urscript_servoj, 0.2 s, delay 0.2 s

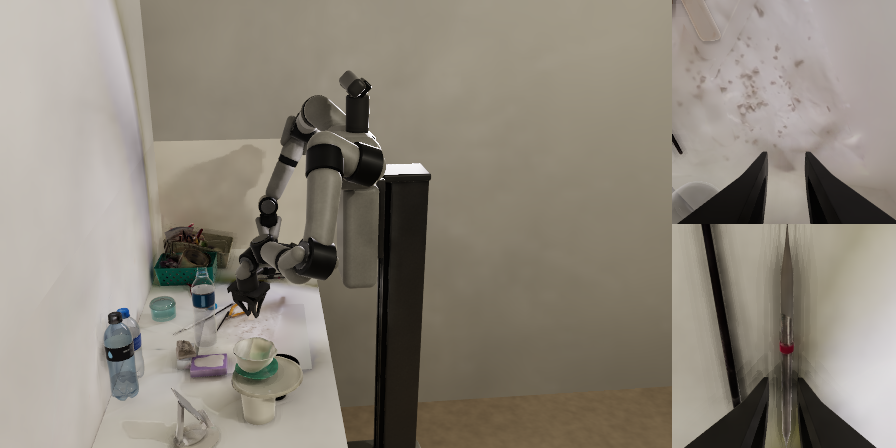R joints -41 69 -88 -83 -91 -26 -7, 261 -392 15, 1 0 -100, 0 100 0, 18. L joints -21 41 -70 -122 -49 32 -71, 319 -1 79, -9 -16 -98, -83 56 -2, 23. Torso joints 707. Base. Camera 286 1640 935, -11 -93 -34, -99 12 0
servoj([-0.7114, 1.2072, -1.5442, -1.4544, -1.5901, -0.4452, -0.1306]) # right
rq_move(204) # right
servoj([-0.3600, 0.7191, -1.2218, -2.1236, -0.8533, 0.5666, -1.2462]) # left
rq_move(189) # left
set_torso([0.707])
set_base([0.000, 0.000, 0.0000])

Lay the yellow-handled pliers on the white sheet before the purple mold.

rq_move(201) # right
servoj([-0.4547, 0.2277, -1.3124, -1.6255, -1.0450, 0.2639, -1.3623]) # left
rq_move(185) # left
set_base([0.000, 0.000, -0.0002])
